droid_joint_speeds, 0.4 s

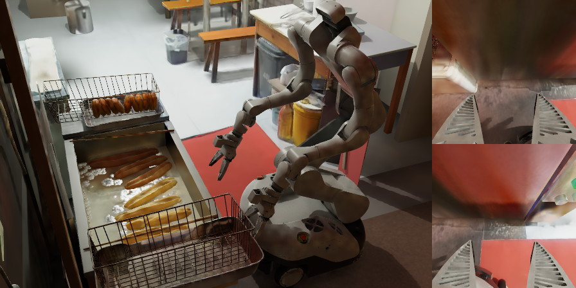R joints -67 1 0 -101 -1 -55 0, 425 -229 -278, 48 -1 -88, 0 -100 1, 118. L joints 68 1 0 -103 1 53 -1, 442 235 -261, 52 0 -85, -1 -100 -1, 119. Base. Camera 1058 1522 1173, -28 -78 -56, -94 34 0

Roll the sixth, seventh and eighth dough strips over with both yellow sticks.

[-0.09, 0.02, -0.03, -0.30, -0.04, -0.06, -0.07, 0.13, 0.09, 0.03, 0.04, -0.29, 0.04, 0.05, 0.03, 0.14, 0.001, -0.001, 0.000]
